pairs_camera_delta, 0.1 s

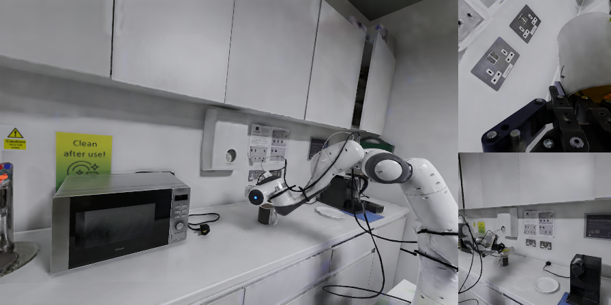R 223 233 1117, 32 10 94, 57 77 -28, 9. Camera 489, 10 -99 -9

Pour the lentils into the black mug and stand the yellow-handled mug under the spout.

position x=-5 y=+3 z=-8 rotation rx=+3.4 ry=+0.8 rz=-5.9 grip=-9
